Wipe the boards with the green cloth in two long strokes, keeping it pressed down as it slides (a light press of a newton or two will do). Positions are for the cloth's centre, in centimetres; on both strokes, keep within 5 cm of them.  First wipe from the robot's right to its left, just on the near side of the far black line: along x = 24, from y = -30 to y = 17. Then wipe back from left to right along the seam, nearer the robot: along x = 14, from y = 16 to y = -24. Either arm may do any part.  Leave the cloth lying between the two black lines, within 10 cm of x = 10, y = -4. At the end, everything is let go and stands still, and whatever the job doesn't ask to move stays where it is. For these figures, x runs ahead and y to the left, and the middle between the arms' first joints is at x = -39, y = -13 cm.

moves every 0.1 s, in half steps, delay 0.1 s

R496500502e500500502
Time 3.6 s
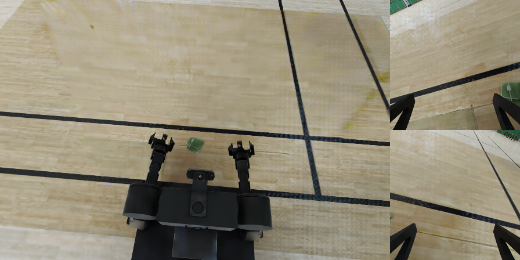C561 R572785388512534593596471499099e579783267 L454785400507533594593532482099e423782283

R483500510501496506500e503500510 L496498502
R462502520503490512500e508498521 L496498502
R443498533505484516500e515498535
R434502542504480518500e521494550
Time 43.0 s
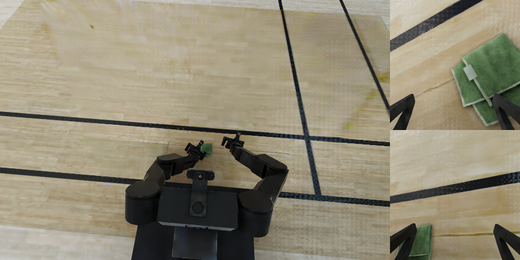C561 R566827414493563577595527486099e604745332 L507853408514572568586526456099e461761348

L495476533506500499500
L495476533506498499500
L495476533508498499500
L493480529506498501500
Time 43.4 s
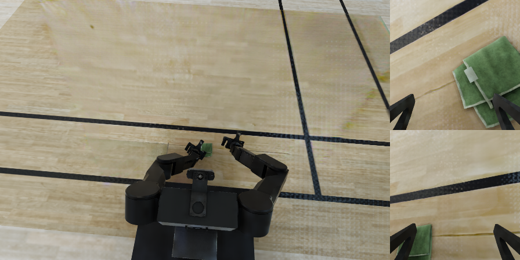C561 R566827414493563577595527486099e604745332 L507852410514571570586526456099e461760348

L494490517
L497496506
hold
hold
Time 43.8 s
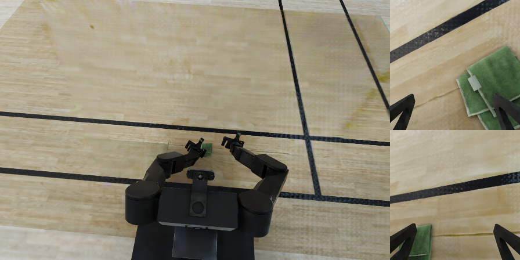C561 R566827414493563577595527486099e604745332 L507850412514570570586527457099e460759350

L495490511502498500500
L492480521
R492502501 L484462540506494497500
R486504501500500502500 L475446555510492495500
R480504502 L469446555510490495500
R460512504499500506500 L449462539506488497500
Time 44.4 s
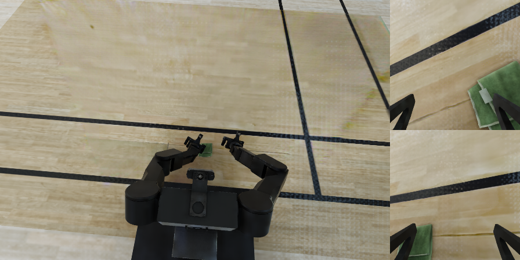C561 R565827414492563577595527487099e603745333 L505843419512566574588527461099e458757352

R446518505499500510500 L438476520502486498500
R446522505497500512500 L436488508498488498500
R450522503497502512500 L430488506498488498500
R456528498497504510500 L432484506500486498500
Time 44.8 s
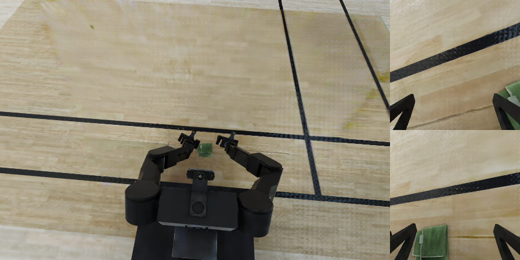C561 R554827416487562577593534489099e598747335 L493839424506565576591528469099e449754354

R457532492495504511500 L438482506500488498500
R449534487495502511500 L436484502500488498500
R449534489495502511500 L432484500500486498500
R453534490495502511500 L434486498500488498500
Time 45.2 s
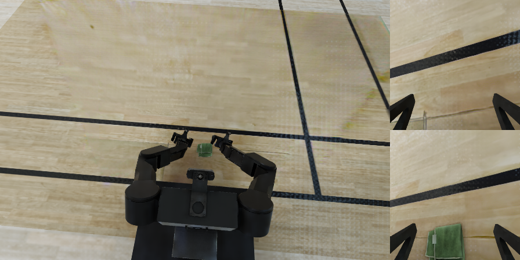C561 R543830417482562577590541488099e591751337 L478836425498565576594528479099e438753354

R451532488495502511500 L431488494500488498500
R453534486493504511500 L429488490500486498500
R454534484493502511500 L433490488498486498500
R450534482495502511500 L432492484498486498500
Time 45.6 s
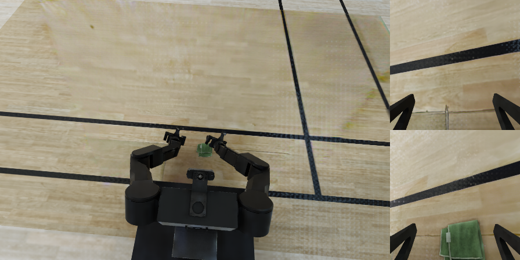C561 R534833418478561576588547488099e585753338 L466832426492564576595528487099e429751353

R454534482493504511500 L432494478498486498500
R454536482493504511500 L433498474498486498500
R444534481493502511500 L439502473496488498500
R438538478491502513500 L449504475496490498500
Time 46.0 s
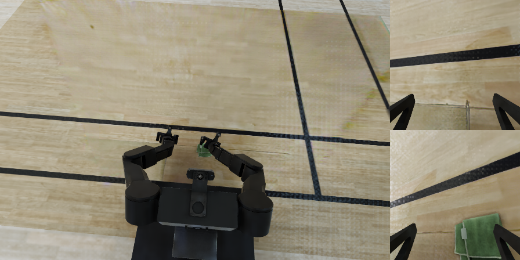C561 R523836417473560575583554487099e577757338 L451829424484564575596527497099e420749350

R456534478493502509500 L470504481498494498500
R457536474493504507500 L488508483
R456536476491504509500 L499510486
R464534477491504509500 L501510488
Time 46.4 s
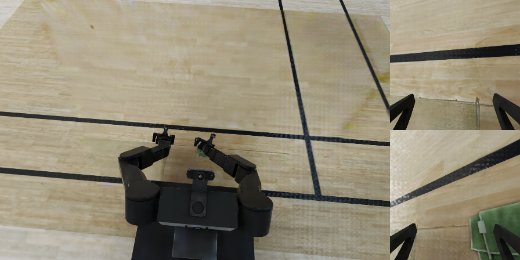C561 R513839415469561573580559485099e570759338 L447829423483564575596527499099e417749349

R468528477495502507500 L499510488
R482526480494502505500 L499510488
R491536471492502501500 L499510488
R489536465492500501500 L499508490
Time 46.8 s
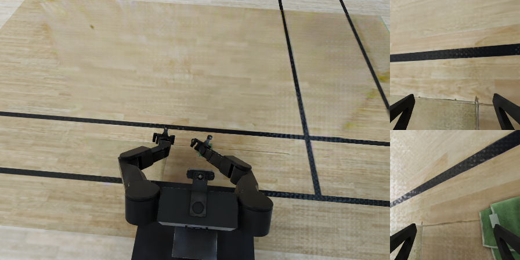C561 R508841413467561572578561484099e565761338 L447829423483565574596527499099e417749349

R489534463492498501500 L497506492
R491532467494498499500 L498502496
R491528471 L496500498
R489526469494500499500
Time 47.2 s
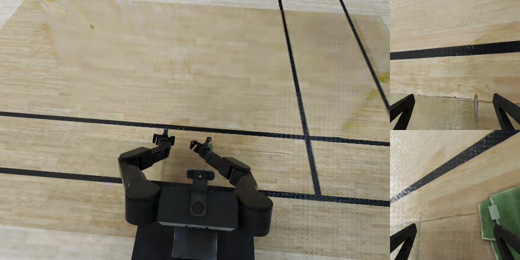C561 R506844411466562571577561484099e564762337 L447830422483565574596527499099e416749348

R491524471494498499500
R489522473
R489522471
R487522471
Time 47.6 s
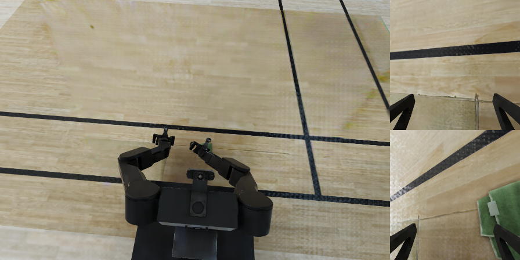C561 R506845409467563570578560483099e564762337 L447830422483565574596527499099e416749348

R487522471494496501500
R485520473
R490518477
R490516479
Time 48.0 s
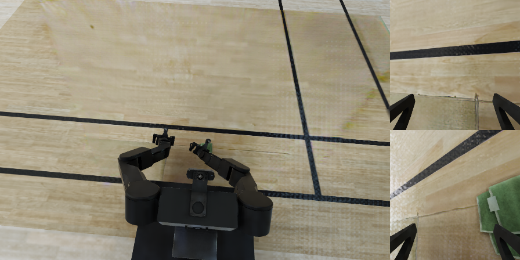C561 R505846408466563569578561483099e564763336 L447830422483565574596527499099e416749348

R492518479
R492518479
R492518479
R494518478
R497514484
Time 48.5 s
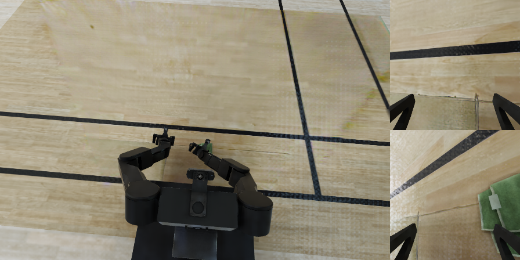C561 R504847406465564569578561483099e563763336 L447830422483565574596527499099e416749348

R501508494
hold
hold
hold
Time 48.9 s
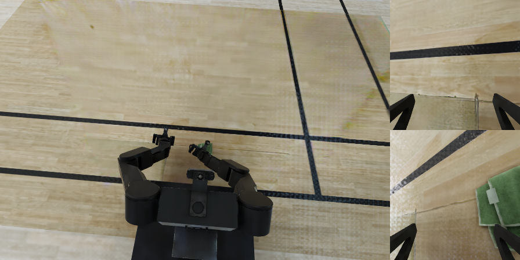C561 R504848405465564568578560483099e563764335 L447830422483565574596527499099e416749348

hold
R497502494
R495506490
R491510487498498500500
R491512485
R495510486
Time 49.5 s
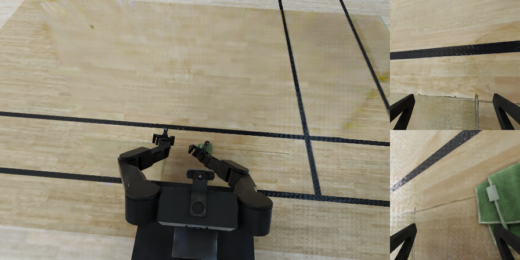C561 R503849404465565568578560483099e562764335 L447830422483565574596527499099e416749348

R501510488498498498500
R501510488
R501508490
R501510490
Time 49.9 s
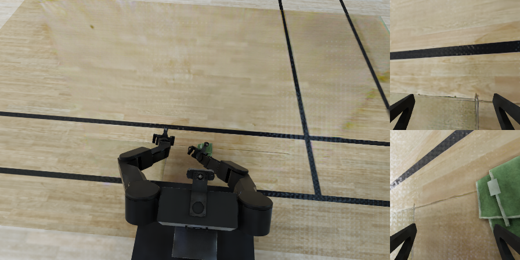C561 R503850402465565567579560484099e562765334 L447830422483565574596527499099e416749348

R501512488496500500500
R501510488
R499508490
R499508488498500500500
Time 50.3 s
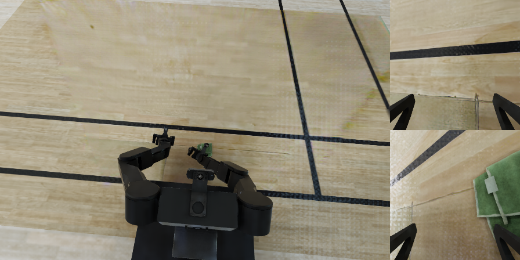C561 R503851401464566566579559483099e562765334 L447830422483565574596527499099e416749348

R499510488
R497508492
R499510494
R501508494
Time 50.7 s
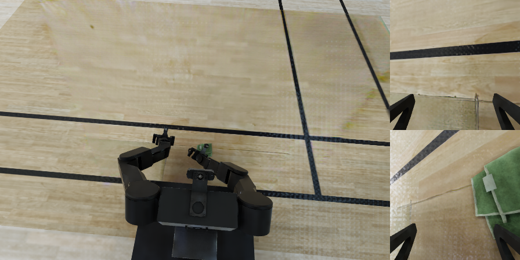C561 R502852400464566566579559483099e561766333 L447830422483565574596527499099e416749348

R501508494
R501506494
R501506494
R501506494
R501506494
R501506494
R501506494
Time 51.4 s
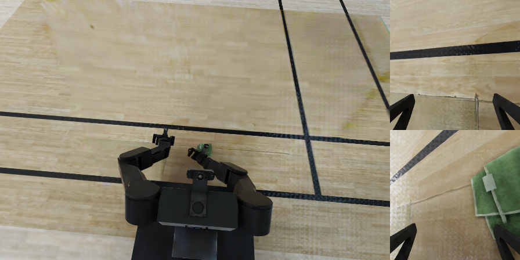C561 R502853400464566566579560483099e561766333 L447830422483565574596527499099e416749348

R502504496
R502502498
hold
hold
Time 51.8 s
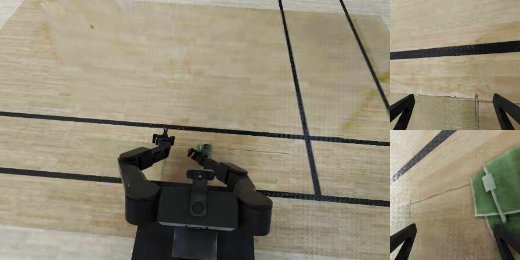C561 R502853400464566566578560483099e561766333 L447830422483565574596527499099e416749348

hold
R502504498498500498500
R502504498
R504502502
R509502505500498498500
R519502512503498494500
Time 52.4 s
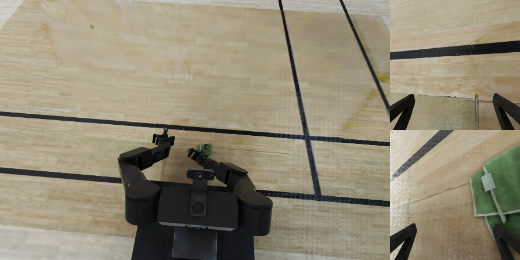C561 R502853399464567565579559483099e561766333 L447830422483565574596527499099e416749348

R532502519503496492500
R551502529505496488500
R568500540506498483500
R586502544508500479500
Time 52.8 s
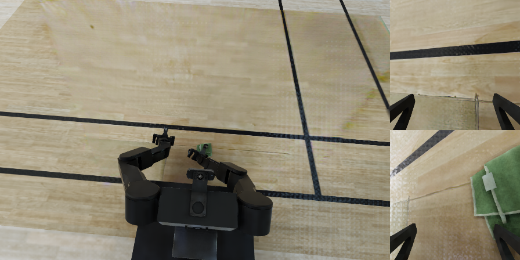C561 R503854400463567565581558488099e561765334 L447830422483565574596527499099e416749348

R601506547508500477500
R609508546506500477500
R606508542506502477500
R602506541506502477500
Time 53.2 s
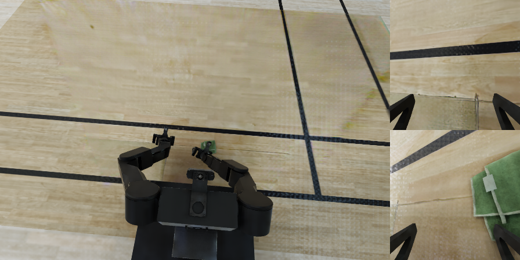C561 R514854406467567566587549494098e562763336 L447830422483565574596527499099e416749348

R598506535504500480500
R600506535504500480500
R608506534504502478500
R605506530504504478500
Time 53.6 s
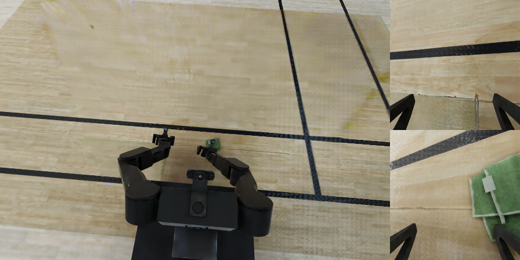C561 R523855409471568567591541498098e563761338 L447830422483565574596527499099e416749348

R597506525502502482500
R582504521503502486500
R576504519501504486500
R572504515501504486500
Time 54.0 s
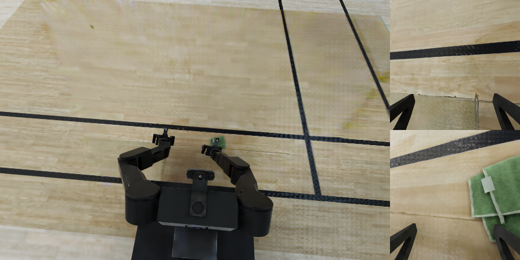C561 R530856412474569568593536500098e563760339 L447830422483565574596527499099e416749348

R568502516501504486500
R564502514501504488500
R561502512501504490500
R557502511501504490500
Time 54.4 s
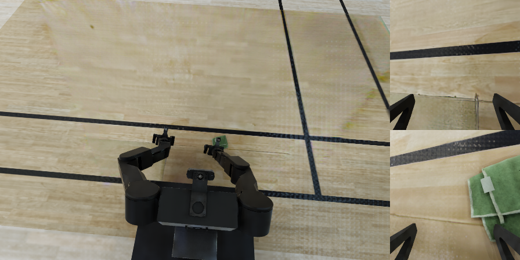C561 R534857412476570568595532501098e563759340 L447830422483565574596527499099e416749348

R555502511501504490500
R555502513499504490500
R551502513499504492500
R543502510501504492500
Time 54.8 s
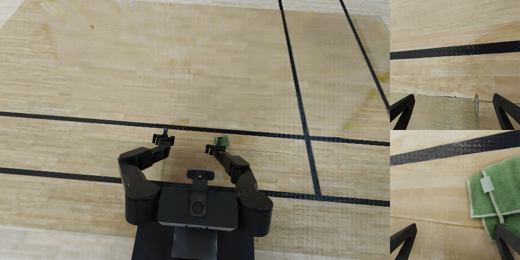C561 R538857413477570568595530501098e563759340 L447830422483565574596527499099e416749348

R535500507501504494500
R533500505499504494500
R529500505
R527500506
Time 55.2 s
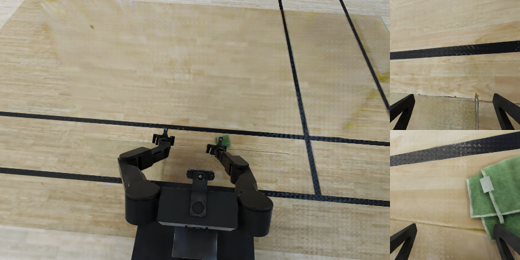C561 R539857414479570568596529501098e562759340 L447830422483565574596527499099e416749348

R527500506
R527498506
R524498504
R522498504
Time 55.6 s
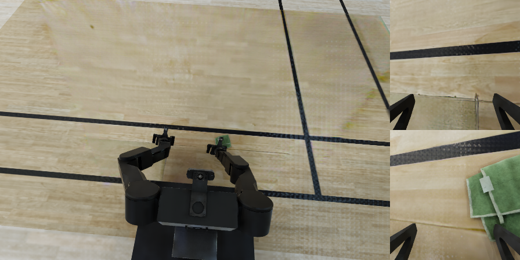C561 R539857414479570568596528500098e562759340 L447830422483565574596527499099e416749348

R520498504
R522498504
R522498504
R520498504
R518498504
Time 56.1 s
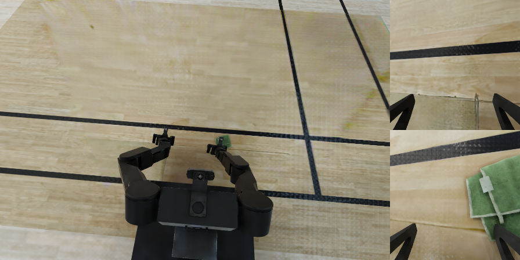C561 R540857414480570568596528500098e562759340 L447830422483565574596527499099e416749348

R518498504
R518498504
R518498504
R518498504
R518498504
R516498505
R516498505
R516498505
R516498505
R516498505
R516498505
R511498505
R506498503500498498500
R492500503502494496500
R478500502501490494500
R454500500501484494500
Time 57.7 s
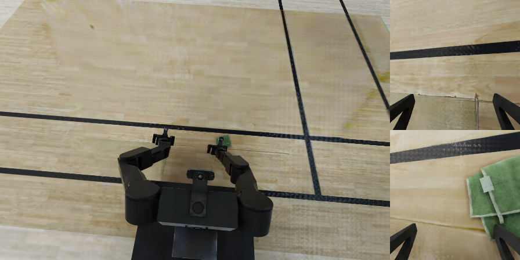C561 R540858413479571567597525503098e561759340 L447830422483565574596527499099e416749348

R429498496499478494500
R407498491500476496500
R384498485500472500500
R378498479500472502500
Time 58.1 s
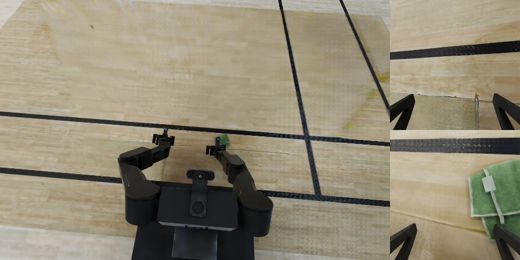C561 R535858413478572565598516515098e556759341 L447830422483565574596527499099e416749348

R385500476500476504500
R405502477498480504500
R434502480498488504500
R450502482498490502500
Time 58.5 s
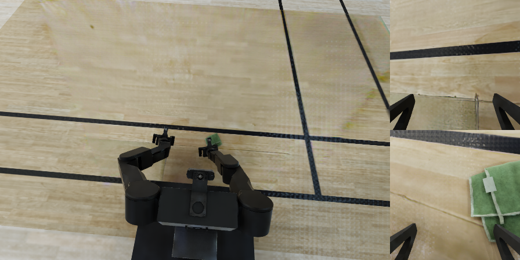C561 R521858411471573562595516526098e549759341 L447830422483565574596527499099e416749348

R450502482498488502500
R448502481500488504500
R446500483500490504500
R446500481498490504500
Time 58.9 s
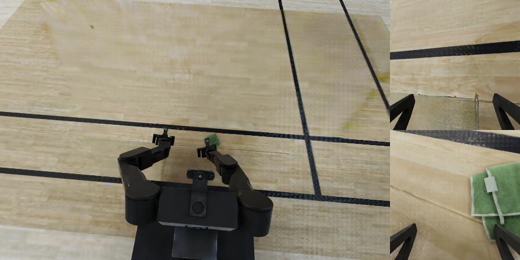C561 R520859410471573562595513529098e548759341 L447830422483565574596527499099e416749348

R444500483498490504500
R440498481499490506500
R440500481499490506500
R446500481499490506500
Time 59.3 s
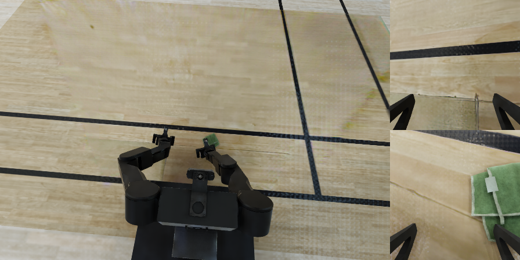C561 R518859410470573561594512532098e547759341 L447830422483565574596527499099e416749348

R450500482499492506500
R458500484499494506500
R458500484499494506500
R458500484499494506500
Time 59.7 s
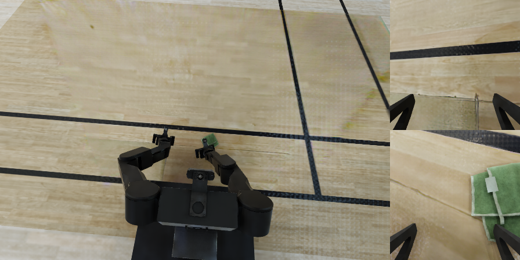C561 R516859409470573561594511533098e546759341 L447830422483565574596527499099e416749348

R459500486497494506500
R464500485497496506500
R475502490
R487502493
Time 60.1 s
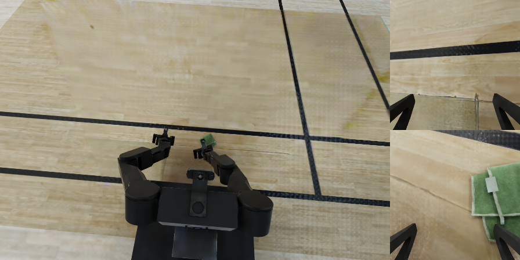C561 R511859408465573559592515536098e545759341 L447830422483565574596527499099e416749348

R504502500
R508502501
R508502501
R508502501
R508500501
R508502501
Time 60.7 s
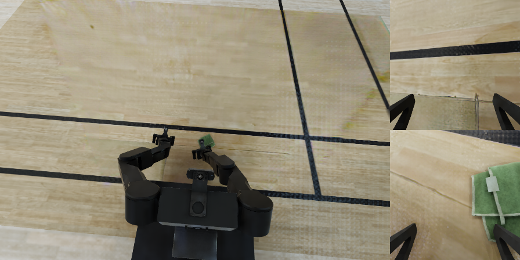C561 R510859407465573559592515536098e544759341 L447830422483565574596527499099e416749348

hold
R508500501
R510502503
R504500502
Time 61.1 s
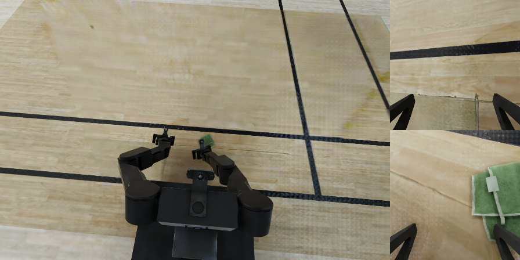C561 R510859407465573559592515536098e544759341 L447830422483565574596527499099e416749348

R506500503
hold
hold
hold
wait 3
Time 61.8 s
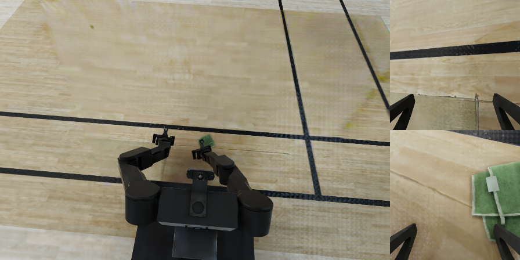C561 R510859407465573558592515536098e544759341 L447830422483565574596527499099e416749348

hold
R502498504
R500496504
R497494506502498500500
R490492505
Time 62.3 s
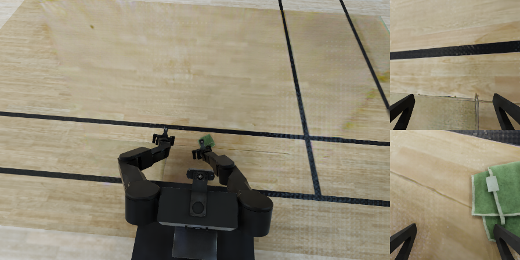C561 R510859407465573559592515536098e544759341 L447830422483565574596527499099e416749348

R488492505
R482490506
R478490504502496502500
R476490502502494502500
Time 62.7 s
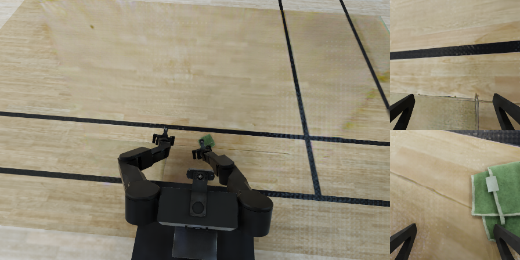C561 R510859407466573559592514536098e544759341 L447830422483565574596527499099e416749348

R476490502502494502500
R476490502
R476490502
R476490502
R476490502
R476490502
R478490504
